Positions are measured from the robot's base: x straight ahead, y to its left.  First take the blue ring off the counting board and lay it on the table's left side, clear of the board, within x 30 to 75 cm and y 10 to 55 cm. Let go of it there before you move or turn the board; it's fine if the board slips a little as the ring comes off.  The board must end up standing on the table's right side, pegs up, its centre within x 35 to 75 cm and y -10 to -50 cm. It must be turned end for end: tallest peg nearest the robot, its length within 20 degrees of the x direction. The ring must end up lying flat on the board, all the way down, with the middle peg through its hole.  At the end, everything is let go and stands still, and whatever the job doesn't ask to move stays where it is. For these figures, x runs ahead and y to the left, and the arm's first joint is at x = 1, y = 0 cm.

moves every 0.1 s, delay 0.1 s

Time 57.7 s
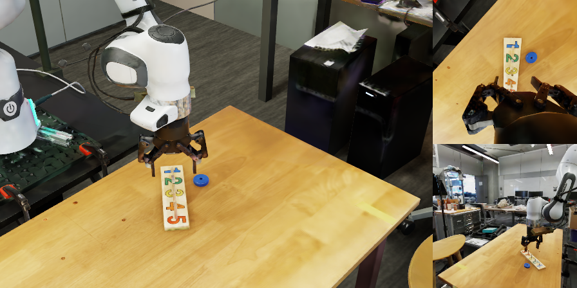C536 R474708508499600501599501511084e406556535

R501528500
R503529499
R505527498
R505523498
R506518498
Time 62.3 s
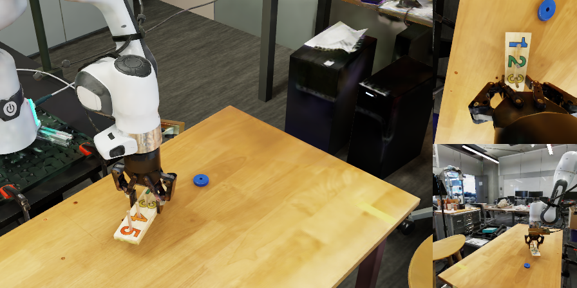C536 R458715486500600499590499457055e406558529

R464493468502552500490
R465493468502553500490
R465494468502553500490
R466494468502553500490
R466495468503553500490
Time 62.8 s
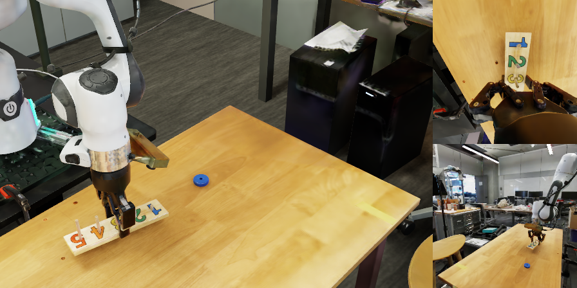C536 R445715472500600498550498413055e404558526

R467496467503553500490
R469497466503553500490
R471498464503552500490
R472500462503551500490
R473502460502546500490
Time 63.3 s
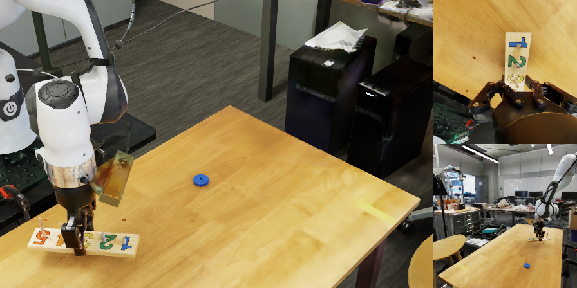C536 R429713457500600499478499402055e402558523

R473503459502542500490
R476508462502534500490
R479512465503528500490
R487520474503519500490
R493526481503512500490
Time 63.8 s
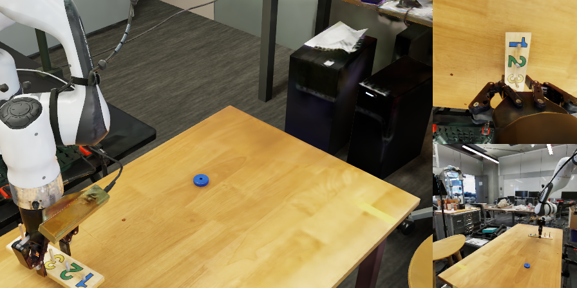C536 R418714446500600498441499419055e404561518

R501528489503507500490
R506527494502503500490
R509521495
R509515495
R508509494
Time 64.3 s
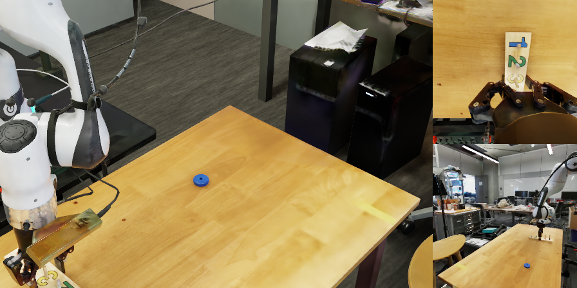C536 R416722443498600500434499425055e408566513

R507506494
R507504494
R506504495
R506504495
R506504495
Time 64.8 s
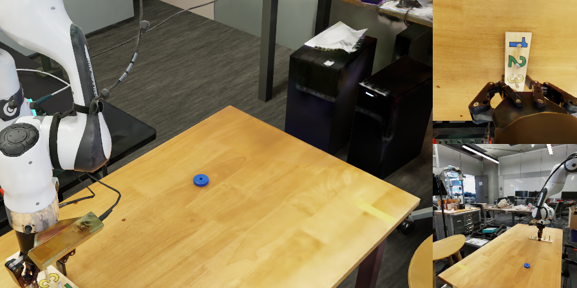C536 R416723443498600500434499425055e409567512

R505503495500499498530
R503502496500499499530
R502502498501499500530
R501501500501500500522
R501501502501500500514
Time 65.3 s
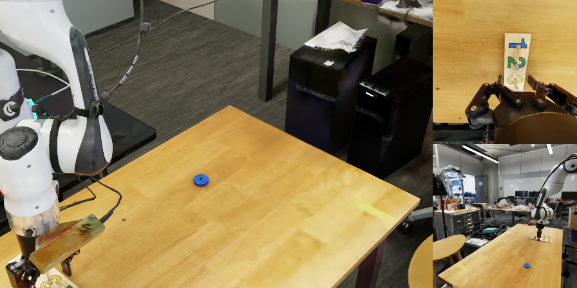C536 R418724441500600500435500424079e409568511

R500500502501500500505
R500499502
R500498502
R500498502
R500498502
R500498502
R500498502
R500498501
R500498501
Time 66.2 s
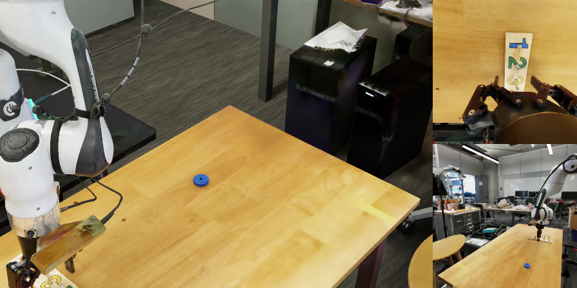C536 R418724442500600501435500424084e409568511

R500498500
R500498500
R500498500
R500498500
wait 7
R499493501
R499485501
R500467502
R500451503
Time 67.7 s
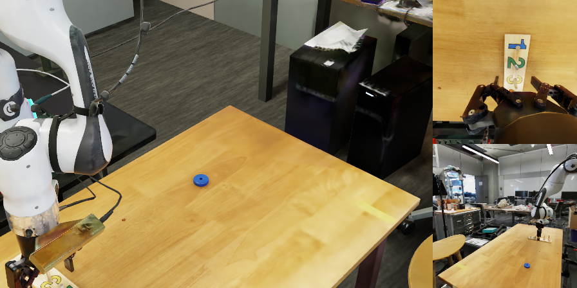C536 R418721441500600501435501424084e407566513

R507448513
R514451524
R529468542500498499500
R539483555500495499500
R548495564500490500500
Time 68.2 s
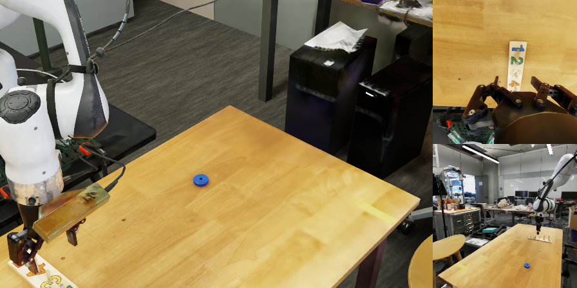C536 R425706447501600502437502422084e402558523

R551501567499486501500
R553503565497482500500
R554504563496478499500
R555504562496476499495
R555503560496475498495
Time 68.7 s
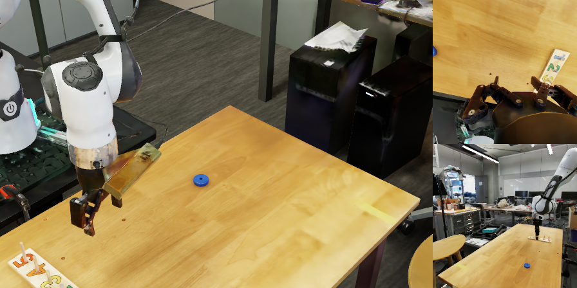C536 R445707473499600503458503409083e401555533

R555502559497475498494
R555503559497474498500
R556503559497474498500
R558503557497473498500
R560504555497473498495
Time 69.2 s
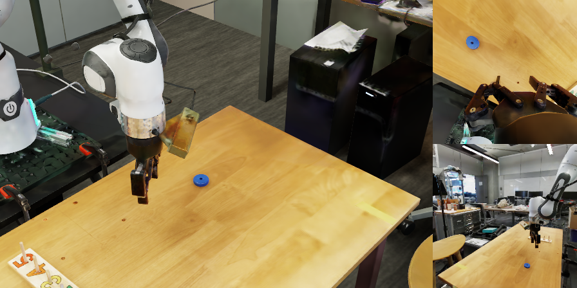C536 R465707499499600503490503401077e405555540

R560506552497472498495
R554512546497474499493
R549517540497476500500e534519518
R539523529497481501500
R532528522498485501500
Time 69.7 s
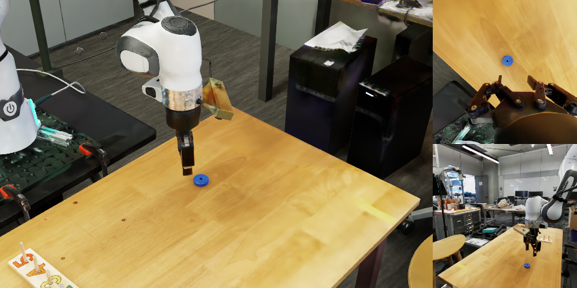C536 R483707518501600502520501402069e410557546

R523528512498490501500
R517527505499494500500
R513521500499497500500
R511516499
R511512499
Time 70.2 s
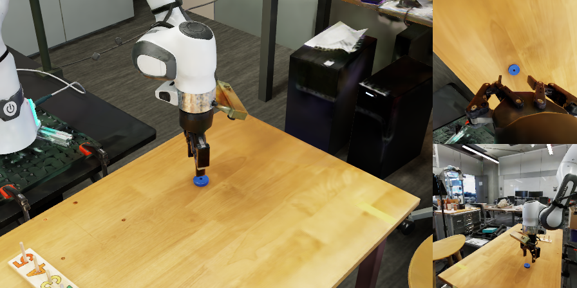C536 R487713522498600501527501404069e416561548

R510510500
R509509500
R509509501
R508509500
R506508500
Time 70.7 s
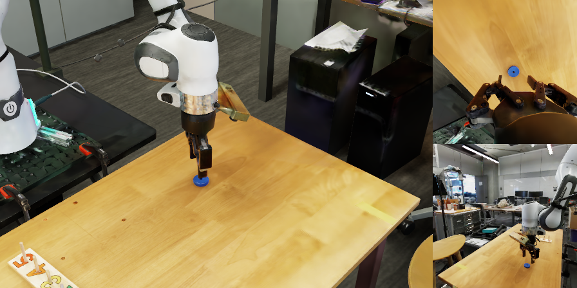C536 R488714522499600500527501404069e417562548

R503505499
R501502499
hold
R500497499
R499497500
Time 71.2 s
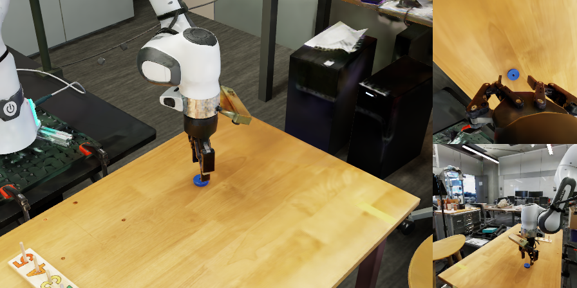C536 R489716521499600500528500404069e419563548

R499497501
R498497501
R499497502
R498497501
R498497501
R498497501
R498497501
R498498501
R497499501
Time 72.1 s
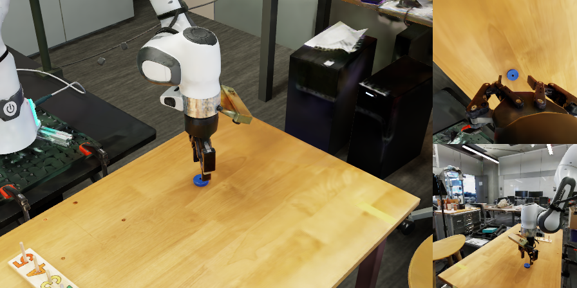C536 R490715521500600500528500404069e419563548

R497500501
R496500501
R497500501
R498500501
hold
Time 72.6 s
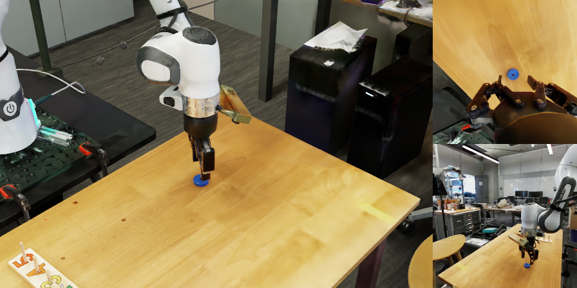C536 R489715521500600500528500404069e419563548

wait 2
R500506500
R500511500
R500515499
R501516498
R503518497
R504519496
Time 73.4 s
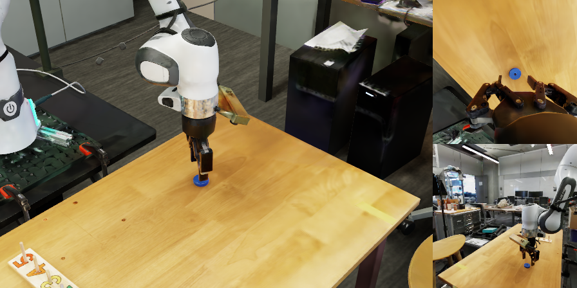C536 R488717523499600501528502404069e419563548

R506519496
R507518495
R508517495
R508515495
R509514495
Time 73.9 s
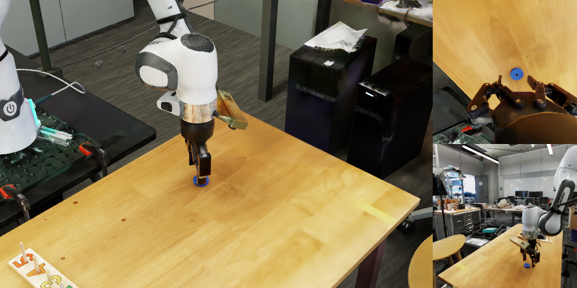C536 R487720523498600501528502404069e421565548

R509512495499500498493
R509511495499500498493
R509510494499500498490
R509510494
R508510495498500499490
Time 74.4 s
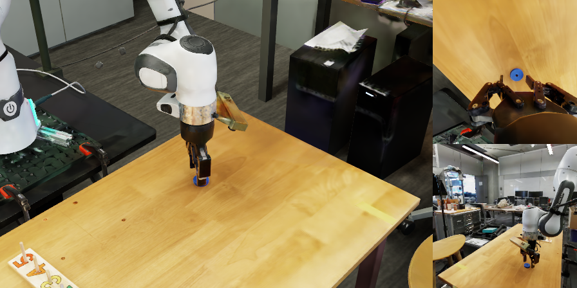C536 R487721522500600501528501404058e422566547

R507508497499500500494
R505505499499500500464
R503502500500500500469
R501499501500500500472
R498495502500500500481
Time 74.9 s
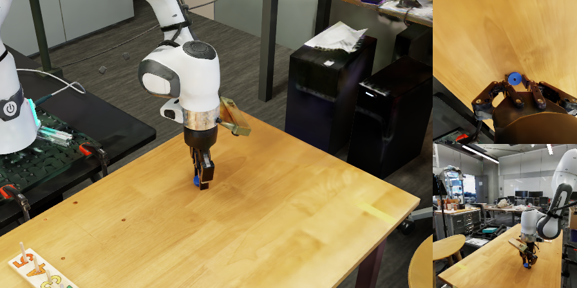C536 R490723521500600500528500404038e424568547

R497496502500500500484
R497496502500500500484
R497496502500500500484
R497496502
R497496502
R497496502
R497496502
R497496502
R497496502
R497496501
R497496501
R497497500
R497498500
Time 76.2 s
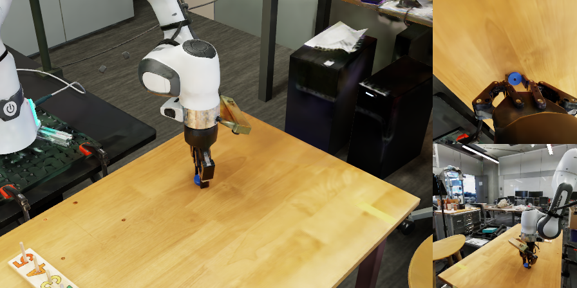C536 R489722522500600500528500404038e424567547

R498499499
hold
hold
hold
hold
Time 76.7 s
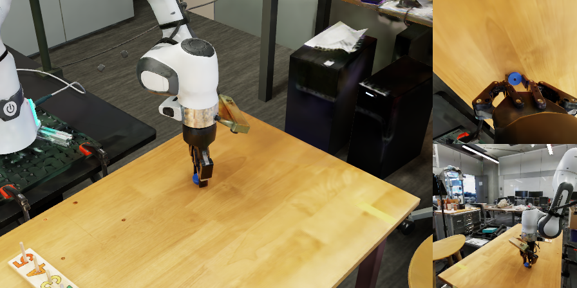C536 R489722521500600500528500404038e422566547

hold
R500493499
R500485499
R493471493
R486460487501501501490
R470462473501505501490
R458468462501508501490
R447480453501513502490
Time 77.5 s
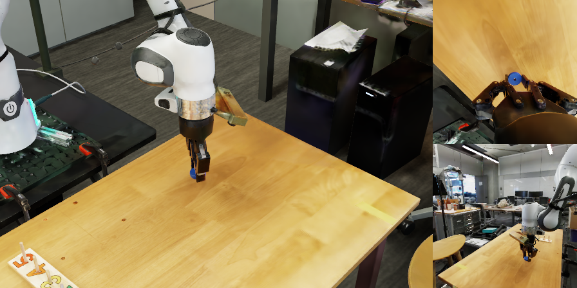C536 R485712514502600499524499403038e416561546

R442488448501517502490
R442493446501521502490
R444494445501524501490
R447494445501526500490
R450494446500527499490
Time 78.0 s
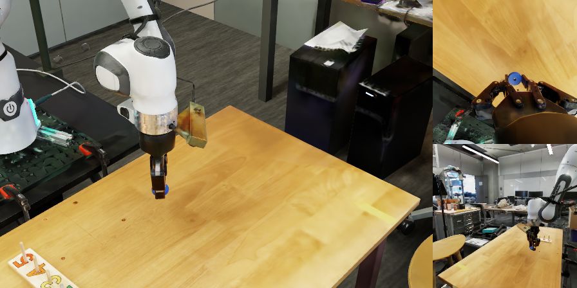C536 R463710493499600500498500400038e407556540

R451494446500528498490
R452494445500529498490
R453494444500529498490
R453494443500529498490
R453494443500528498490
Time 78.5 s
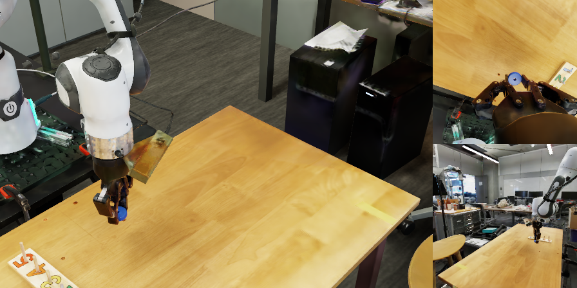C536 R443708472499600500463499407038e402555533

R453495443500527499490
R456496444501524499490
R459497444501521500490
R465500448501515500490
R469504451501511501490
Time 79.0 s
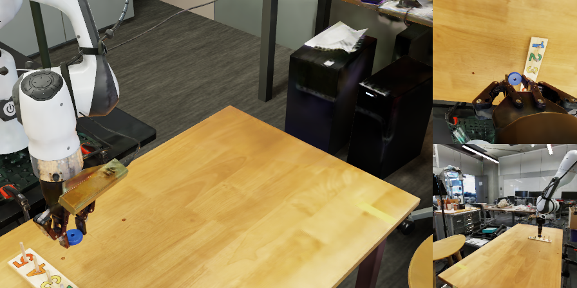C536 R424706454501600499437500422038e399555527

R477511459501505501490
R482516465
R490518474
R497519482
R502515487
